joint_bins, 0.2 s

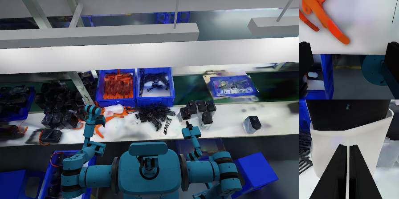R joints 84 -93 74 94 -41 -15 -143, 487 -342 128, 97 12 -22, 12 -99 0, 2. L joints -118 -87 106 -107 -14 132 -24, 470 421 167, 1 0 -100, 2 -100 0, 72. Camera -167 -8 1470, 56 -1 -83, -4 -100 -2

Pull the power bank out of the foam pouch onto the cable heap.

128 129 127 129 128 126 128 0 128 128 128 128 128 128 128 255
